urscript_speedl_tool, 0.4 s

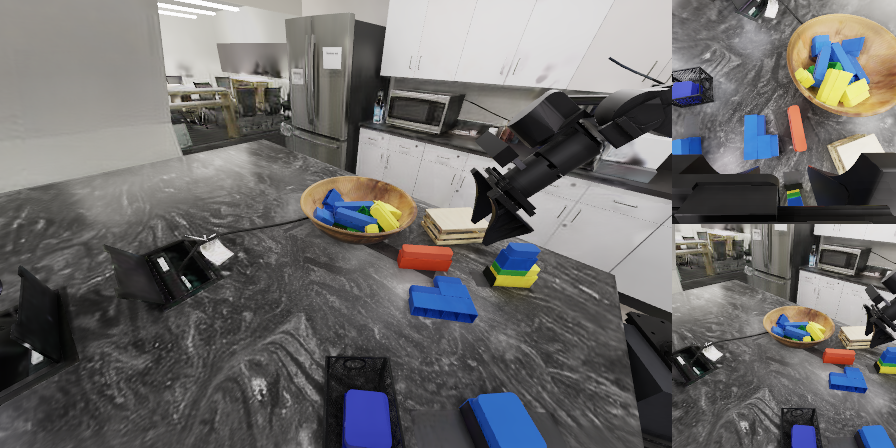R 314 264 368, -54 83 12, 20 -1 98, 73. Camera 427, 2 58 81, 100 -4 0

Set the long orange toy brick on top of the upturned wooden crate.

speedl(in_tool([-0.011, 0.066, 0.103, 0.11, -0.29, -0.11]), a=5)
rq_move(5)
